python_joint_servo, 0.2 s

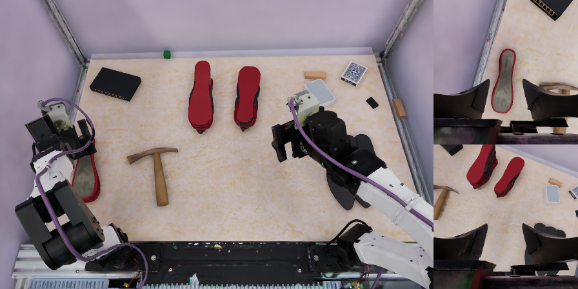R joints 33 56 44 -18 7 3, 279 -149 197, 77 37 -52, 43 -90 0, 87. L joints 32 76 42 -11 9 9, 303 472 101, 67 24 -70, 32 -95 -1, 82. Camera -165 15 956, 49 3 -87, 1 -100 -3
right.servo_j([0.581, 0.978, 0.767, -0.320, 0.128, 0.055])
right.gripper.move(0.087)
left.servo_j([0.554, 1.329, 0.741, -0.185, 0.157, 0.163])
left.gripper.move(0.082)

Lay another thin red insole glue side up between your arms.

right.gripper.move(0.088)
left.servo_j([0.616, 1.429, 0.707, -0.081, 0.260, 0.261])
left.gripper.move(0.081)
